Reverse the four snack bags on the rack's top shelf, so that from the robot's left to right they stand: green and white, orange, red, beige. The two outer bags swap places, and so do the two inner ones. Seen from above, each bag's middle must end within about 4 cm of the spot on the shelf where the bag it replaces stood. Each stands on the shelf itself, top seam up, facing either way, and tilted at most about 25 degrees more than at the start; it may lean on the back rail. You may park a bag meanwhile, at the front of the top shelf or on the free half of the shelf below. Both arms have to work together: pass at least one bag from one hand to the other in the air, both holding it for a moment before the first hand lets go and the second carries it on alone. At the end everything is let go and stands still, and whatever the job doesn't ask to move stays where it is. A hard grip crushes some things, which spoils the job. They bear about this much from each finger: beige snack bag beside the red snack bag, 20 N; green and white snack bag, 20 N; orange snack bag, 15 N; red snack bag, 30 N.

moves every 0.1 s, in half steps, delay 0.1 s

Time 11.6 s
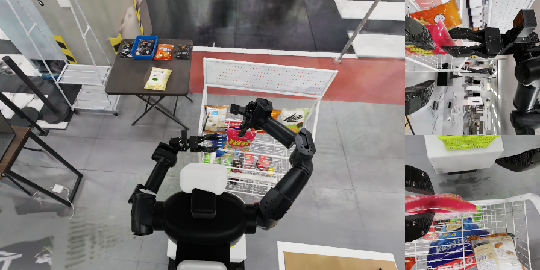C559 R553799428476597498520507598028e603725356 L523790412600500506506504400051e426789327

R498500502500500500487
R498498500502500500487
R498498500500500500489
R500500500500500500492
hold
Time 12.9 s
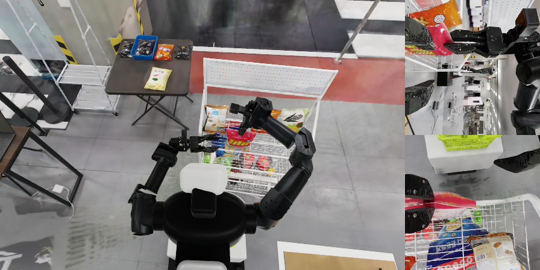C559 R553798429476597498520507598011e603724356 L523790412600500506506504400051e426789327

R502496502
hold
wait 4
R505494471504488500500
R513490443508476499500
R515492446508478499500
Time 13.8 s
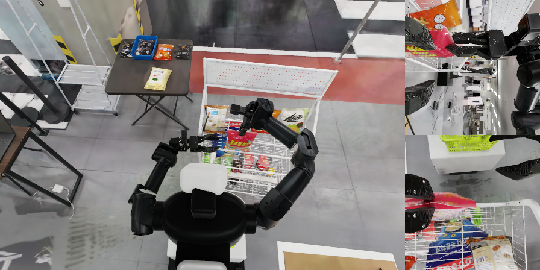C559 R554796425476597498515505599011e606723354 L523790412600500506506504400051e426789327

R510492449508480499500 L530502499500500500494
R509492445510478499500 L560502501500502500494
R513490445510478499500 L572500498e526494524
R505496467506486499500 L568500502502500500492e522492524
R499498490 L564502500502500500493
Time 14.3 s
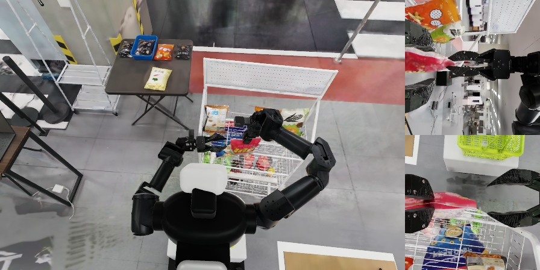C559 R558794412477597501497498600011e617722343 L534791412600500506506504400044e431789330

L558500499500500500495
L534498501
L524500502500500500491e498488520
L526502504500500500493e496486522
L526504500500502502494
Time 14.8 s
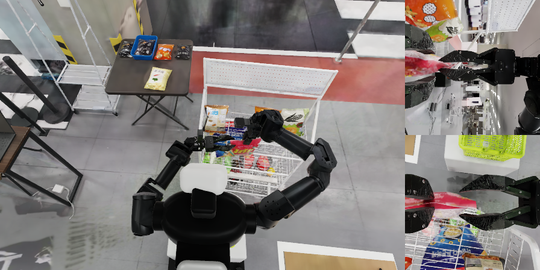C559 R557794411477597502496497600011e618722342 L545791412600500506506505400035e435788334

L524500500
L518498502
L514500503e495490514
L514500503e491488517
L512504501
